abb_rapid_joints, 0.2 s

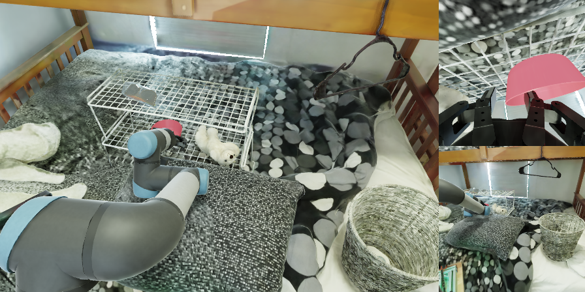R joints -125 -48 85 -180 -97 200, 757 -404 214, 57 -55 -61, 78 60 19, 40. Camera 10 -155 938, 61 -36 -71, -49 -87 1
MoveAbsJ [-125.0,-47.8,85.3,-179.8,-97.0,199.5], vmax, fine, tool0;
g_MoveTo 39.5;

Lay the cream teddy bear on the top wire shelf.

MoveAbsJ [-125.1,-54.2,91.8,-181.7,-98.0,195.7], vmax, fine, tool0;
g_MoveTo 60.7;
